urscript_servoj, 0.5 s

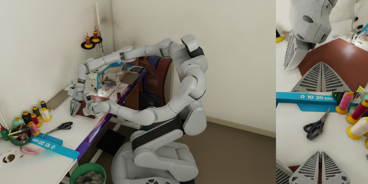R joints -2 -37 -73 -56 30 -37 47, 578 -194 24, 35 37 -86, 81 -58 8, 7. L joints 31 -1 41 -62 -3 34 -37, 488 -232 21, 33 -74 -58, -91 -41 0, 0. Base. Camera 307 1094 1057, -13 -81 -56, -99 16 0
servoj([-0.0267, -0.6466, -1.2796, -0.9749, 0.5304, -0.6434, 0.8247]) # right
rq_move(240) # right
servoj([0.5414, -0.0175, 0.7115, -1.0893, -0.0532, 0.5973, -0.6402]) # left
rq_move(255) # left
set_base([0.000, 0.000, 0.0000])

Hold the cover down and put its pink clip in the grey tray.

servoj([-0.0266, -0.6497, -1.2810, -0.9797, 0.5267, -0.6435, 0.8196]) # right
rq_move(255) # right
set_base([0.000, 0.000, -0.0005])
